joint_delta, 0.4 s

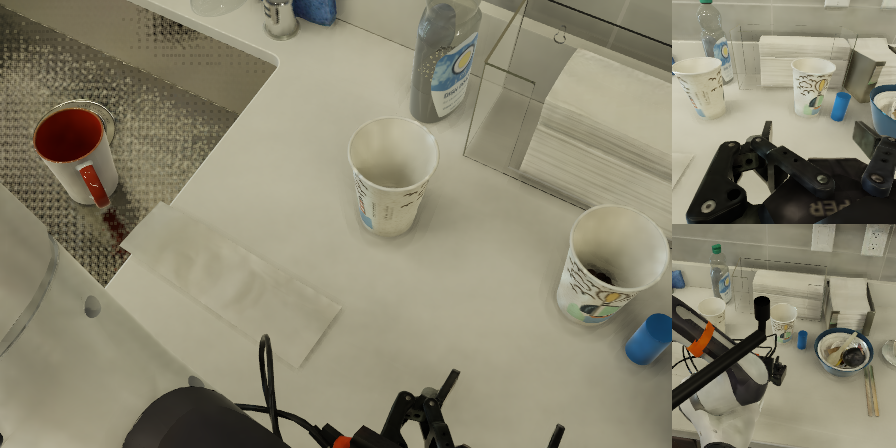R joints -21 32 -44 -126 116 101 35, 457 -460 112, 95 1 -30, 2 -100 2, 84. Camera 211 -449 748, 43 26 -86, 52 -85 0

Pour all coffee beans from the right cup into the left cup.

R491514502515516488517501
